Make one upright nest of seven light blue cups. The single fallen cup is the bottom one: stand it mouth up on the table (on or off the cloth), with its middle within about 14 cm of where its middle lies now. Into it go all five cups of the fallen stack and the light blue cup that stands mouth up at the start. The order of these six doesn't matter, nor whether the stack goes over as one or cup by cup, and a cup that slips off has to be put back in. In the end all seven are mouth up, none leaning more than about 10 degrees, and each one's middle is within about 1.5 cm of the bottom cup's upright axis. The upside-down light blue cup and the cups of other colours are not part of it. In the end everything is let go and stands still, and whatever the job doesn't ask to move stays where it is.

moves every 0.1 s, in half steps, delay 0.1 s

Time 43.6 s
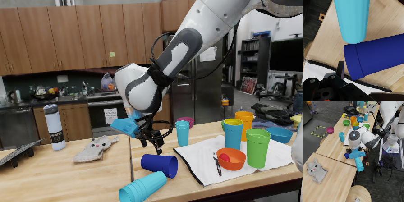C514 R498593408519597511436504576087e576473348

R474522444513494498500
R472528443511494497500
R474528449510496499500
R473530450508496498500
R474528456508496498500
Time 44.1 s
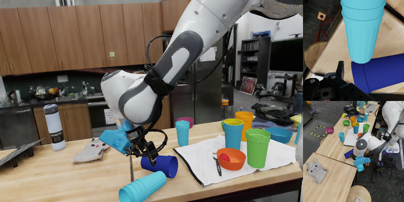C514 R492597396521596516433502575087e574473346

R481522469508496498500
R484518475508496498500
R486516481505498498500
R485512485505498498500
R486512488505498498500
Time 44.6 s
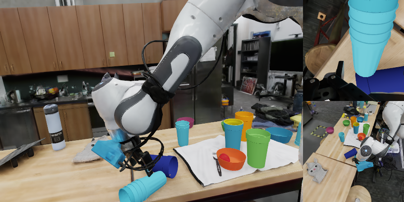C514 R488600389522596518432502573087e571474347

R488510489505498498500
R488510489505498498500
R486508488505498498500
R487506490505498498500
R489504496505498498500
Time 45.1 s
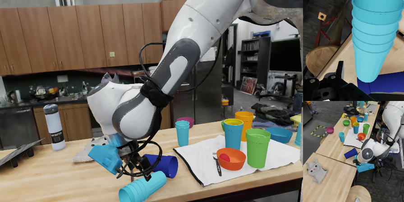C514 R487602386523595519432502573087e570475348

R493504501
R494502503
R495502504
R495502504
R496502503
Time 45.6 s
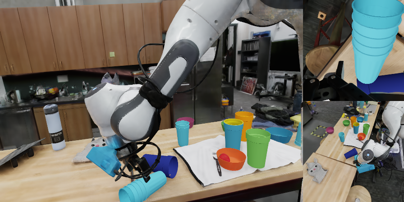C514 R486602385523595520431502573087e569475348

hold
hold
hold
hold
hold
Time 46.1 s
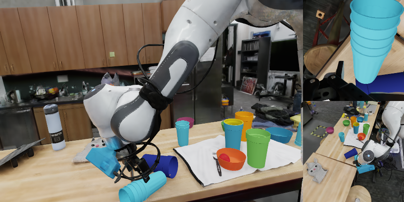C514 R486602385523595521431501572087e568475349

R502506501
R501512503
R501512503
R501516503
R500518504
R497518505
R496520507
